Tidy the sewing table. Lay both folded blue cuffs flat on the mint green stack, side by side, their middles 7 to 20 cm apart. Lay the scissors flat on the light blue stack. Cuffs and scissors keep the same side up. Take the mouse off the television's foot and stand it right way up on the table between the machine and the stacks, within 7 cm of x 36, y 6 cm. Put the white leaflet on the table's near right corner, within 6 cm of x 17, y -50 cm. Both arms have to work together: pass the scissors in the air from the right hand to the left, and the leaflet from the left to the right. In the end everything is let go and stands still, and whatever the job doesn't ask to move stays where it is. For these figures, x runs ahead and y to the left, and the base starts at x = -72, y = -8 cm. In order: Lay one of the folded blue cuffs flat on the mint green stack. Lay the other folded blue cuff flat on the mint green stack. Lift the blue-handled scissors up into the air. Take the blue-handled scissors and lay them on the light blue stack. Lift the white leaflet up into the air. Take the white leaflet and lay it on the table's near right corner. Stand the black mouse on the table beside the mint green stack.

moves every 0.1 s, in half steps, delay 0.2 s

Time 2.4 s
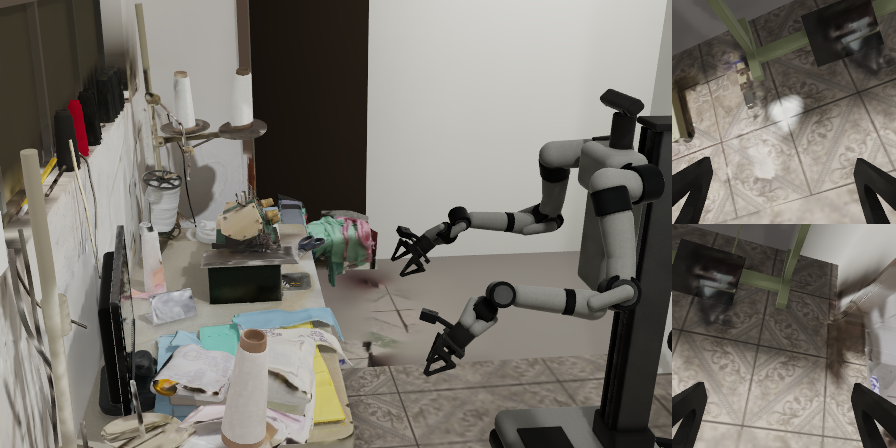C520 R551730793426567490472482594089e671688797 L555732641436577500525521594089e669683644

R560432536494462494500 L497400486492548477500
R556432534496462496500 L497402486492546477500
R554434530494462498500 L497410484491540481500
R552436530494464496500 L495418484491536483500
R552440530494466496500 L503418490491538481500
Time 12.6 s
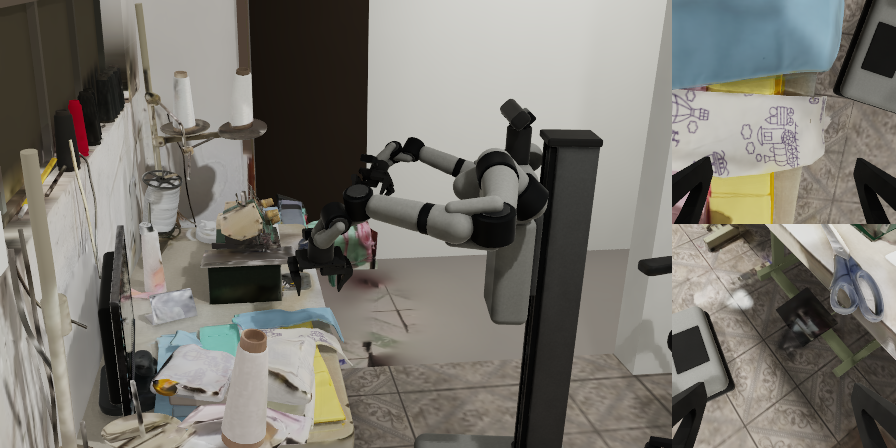C520 R523676796463565434413500549089e622660787 L489674625494597525598500522089e575619584

B517509497
B517509497
B517509497
B517509497
B517509496
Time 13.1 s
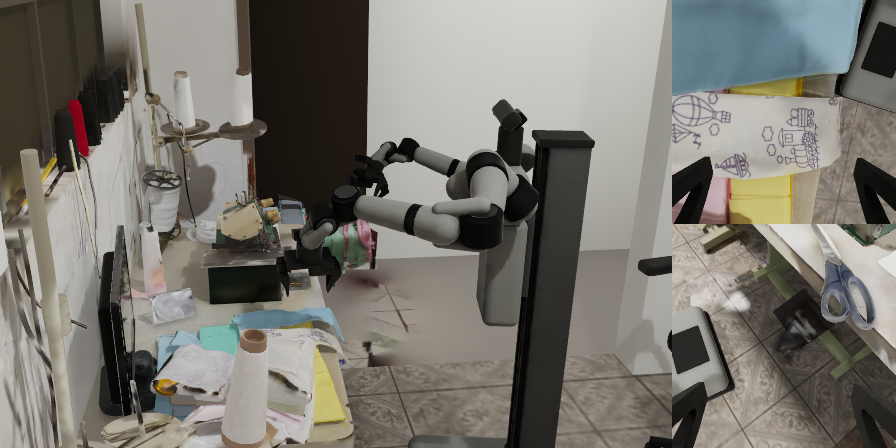C520 R519676795462565434413500550089e617660785 L482674624495597525598500521089e569619583

B517509496
B517508497
B516508497
B516508496
B516509496
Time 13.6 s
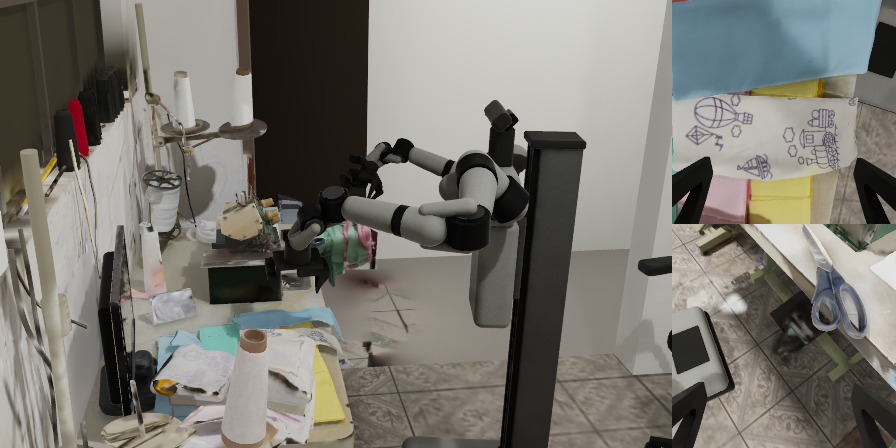C520 R514676793461565434414500551089e613660782 L476674623495597525598500520089e562619581

B517509496
B517509497
B517509497
B517509497
B517508497
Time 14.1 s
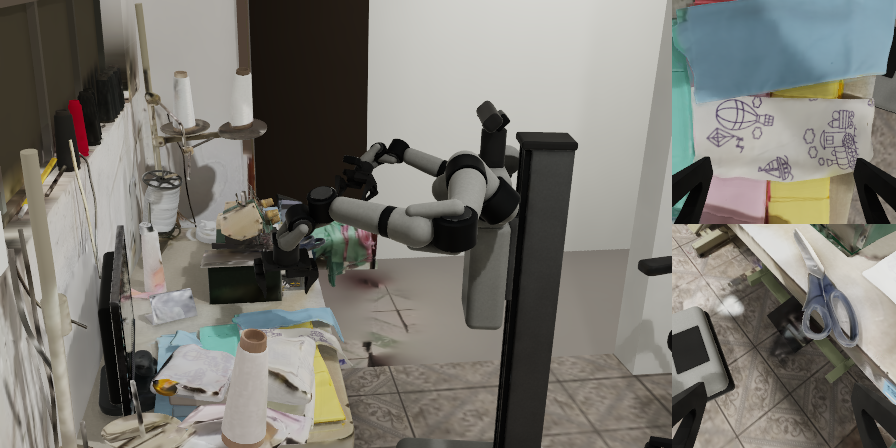C520 R510676792461565435414500552089e608660780 L470674622495597525598500519089e556619579

B517508496
B517508496
B517509497
B517509497
B517509497
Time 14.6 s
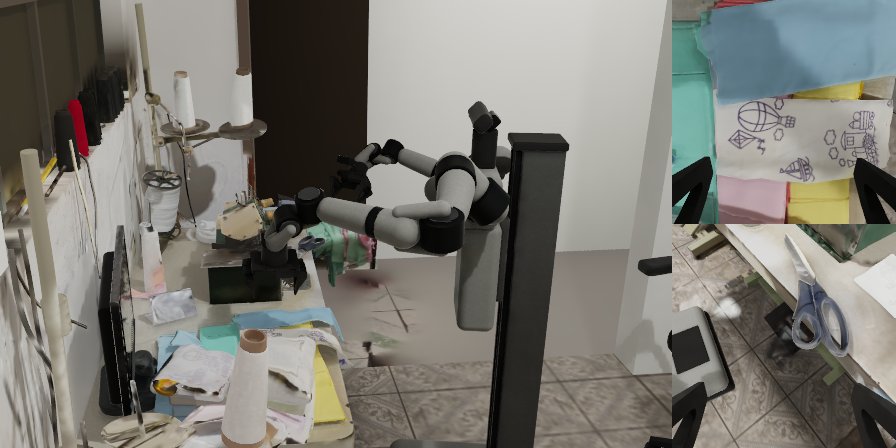C520 R505676791460565435415500553089e603660778 L464674621495597525598500518089e549619578

B517509496
B517509496
B517509496
B517508497
B517508497
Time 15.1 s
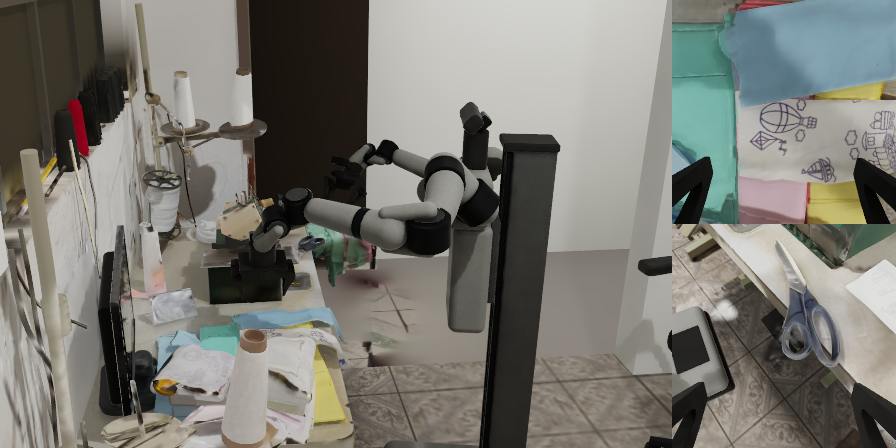C520 R501676789460565435415500553089e599660776 L458674620496597525598500517089e542619576

B517508497
B517509496
B517509496
B517509496
B517509497
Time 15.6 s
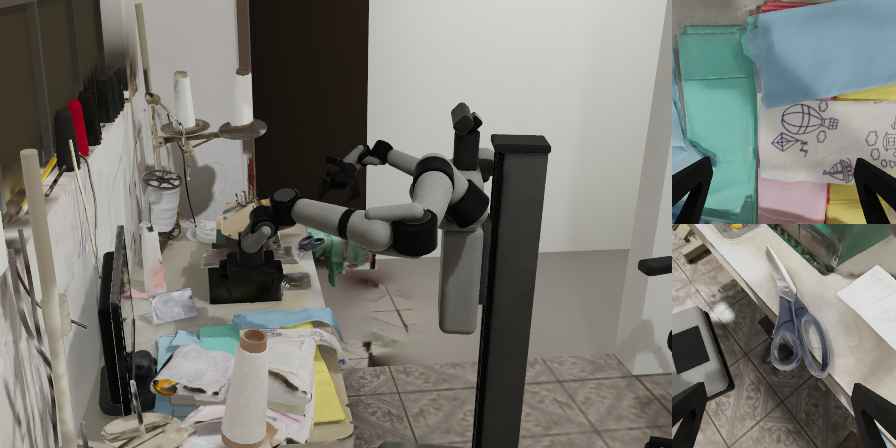C520 R496676788459565436416500554089e594660774 L452674620496597525599500517089e536619574

B516509497
B516509497
B516508496
B517508496
B517508497
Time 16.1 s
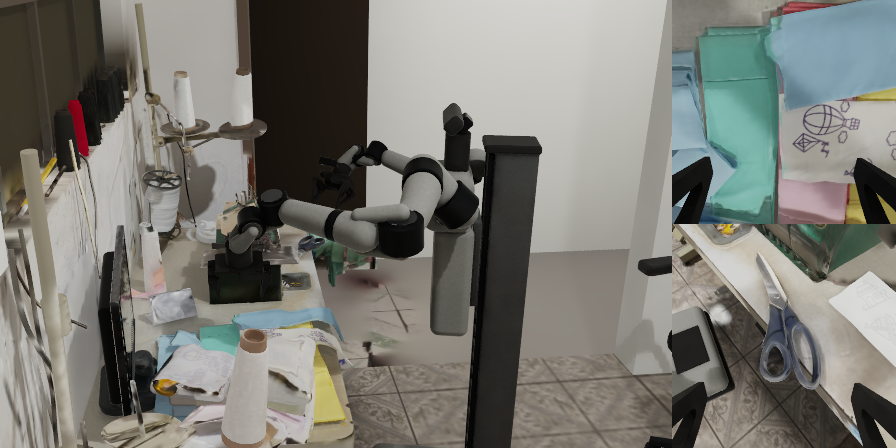C520 R491676787458565436416500555089e589660772 L445674619496597525599500516089e529619573

B517509497
B517509497
B517509496
B517509496
B517509497
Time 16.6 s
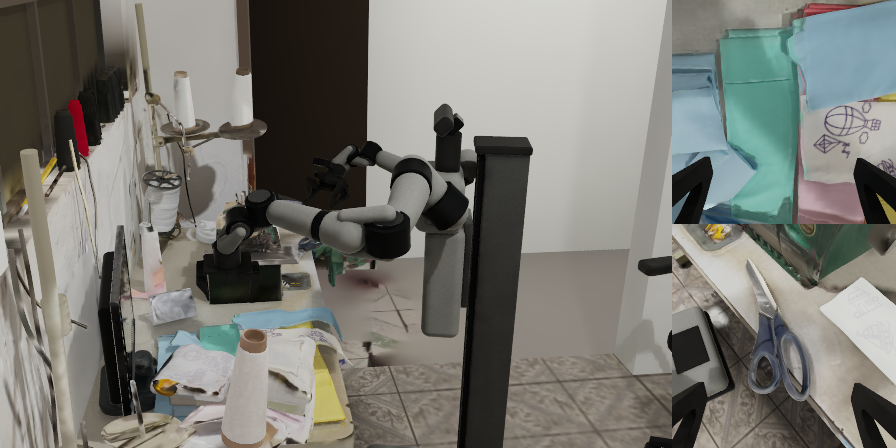C520 R487676786458565437417500556089e584660770 L439674618496597525599500515089e522619571

B517509497
B517509496
B512506498
B508504498
hold
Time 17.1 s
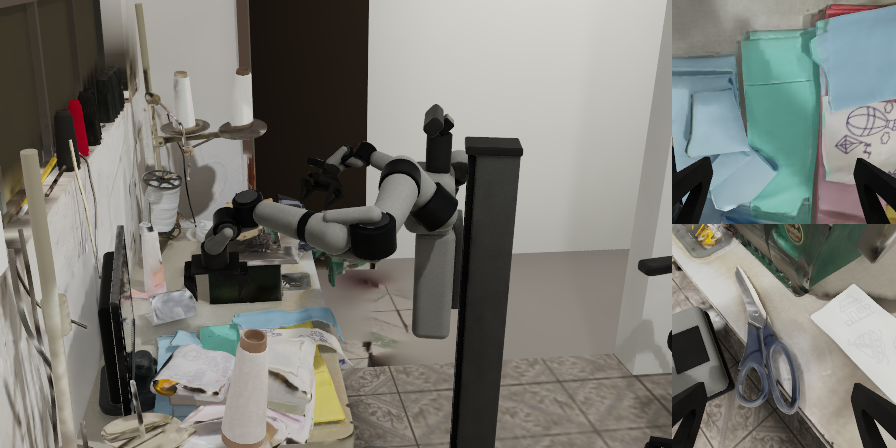C520 R482676785457565437417500556089e580660768 L433674618497597526599500514089e516619570

hold
hold
hold
hold
L487514496498498500485
L475528494496496503485
